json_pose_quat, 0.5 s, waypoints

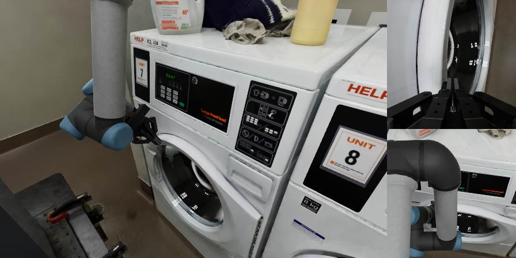R 480 116 -340, 44 -33 -84, -90 -15 -41, 1. Camera 140 -415 140, 59 57 -57, 68 -73 -3
{"arm": {"position": [0.480, 0.116, -0.340], "rotation": [0.031, -0.703, 0.652, -0.283], "gripper": 0.001}}

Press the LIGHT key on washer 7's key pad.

{"arm": {"position": [0.467, 0.130, -0.210], "rotation": [0.226, -0.656, 0.642, -0.325], "gripper": 0.039}}
